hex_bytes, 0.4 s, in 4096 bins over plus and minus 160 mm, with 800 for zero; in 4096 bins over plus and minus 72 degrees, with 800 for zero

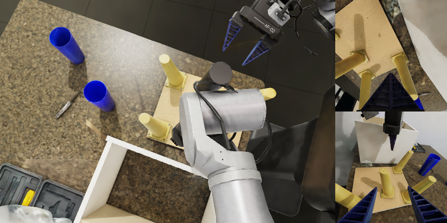R 177 637 279, -56 36 -75, -83 -23 50, 64. L 50 671 93, -7 100 1, -71 -4 -70, 2. Camera 852, 0 98 20, 100 0 0

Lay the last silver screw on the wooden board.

80080080080080080061983F76CAAA8148227F6FFF
